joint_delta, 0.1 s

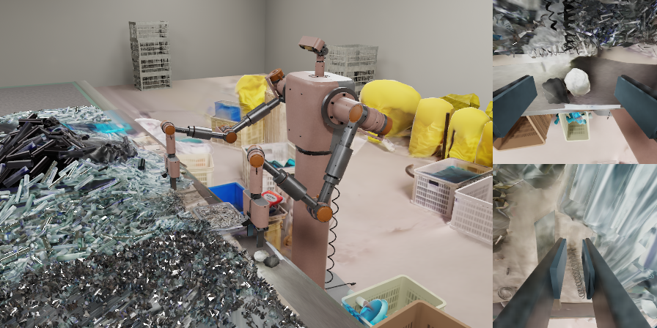R joints 149 -89 -94 -45 5 104 -1, 602 -305 3, 0 0 -100, 5 -100 0, 15. L joints -114 -85 102 -110 -12 131 -20, 455 416 75, 1 0 -100, 4 -100 0, 78. Camera 952 1672 844, -33 -88 -34, -94 35 0

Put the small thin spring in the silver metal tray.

R499499500518499482500500
